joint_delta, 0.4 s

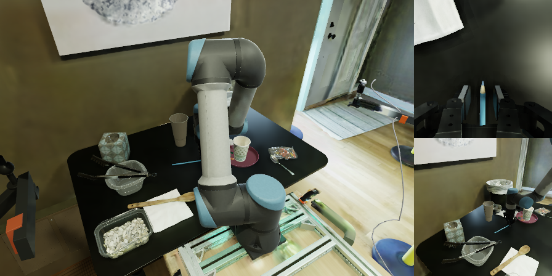R joints -201 -57 120 -153 -90 83, 526 -59 25, 0 -1 -100, -97 25 0, 26. Camera -355 387 852, 72 -39 -58, -47 -88 1

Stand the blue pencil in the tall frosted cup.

R501507498500501503474
